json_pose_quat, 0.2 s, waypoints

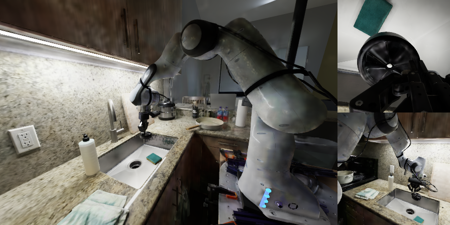R 641 -120 95, 3 12 -99, -24 96 11, 8. Camera 163 439 429, 42 -87 -24, -90 -43 -2
{"arm": {"position": [0.641, -0.120, 0.095], "rotation": [0.020, -0.119, 0.991, 0.059], "gripper": 0.008}}

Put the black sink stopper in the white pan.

{"arm": {"position": [0.521, -0.295, 0.135], "rotation": [0.006, 0.050, 0.998, 0.044], "gripper": 0.000}}
